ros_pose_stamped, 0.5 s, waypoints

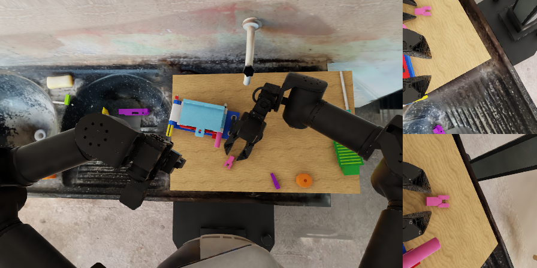R 308 -39 48, -61 36 -71, 50 86 0, 30. L 299 145 147, 2 -1 -100, 50 87 0, 27. Camera 281 -5 890, 12 9 -99, 1 -100 -9
right_pose: {position: {x: 0.3081, y: -0.0389, z: 0.0481}, orientation: {x: -0.240, y: -0.892, z: -0.102, w: 0.370}}
right_gripper: {position: 0.0304}
left_pose: {position: {x: 0.2991, y: 0.1449, z: 0.1471}, orientation: {x: 0.260, y: 0.966, z: -0.003, w: 0.010}}
left_gripper: {position: 0.0272}

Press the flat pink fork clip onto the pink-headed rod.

right_pose: {position: {x: 0.3056, y: -0.0374, z: 0.0460}, orientation: {x: -0.237, y: -0.892, z: -0.100, w: 0.371}}
right_gripper: {position: 0.0000}
left_pose: {position: {x: 0.2992, y: 0.1450, z: 0.1471}, orientation: {x: 0.259, y: 0.966, z: -0.003, w: 0.010}}
left_gripper: {position: 0.0275}
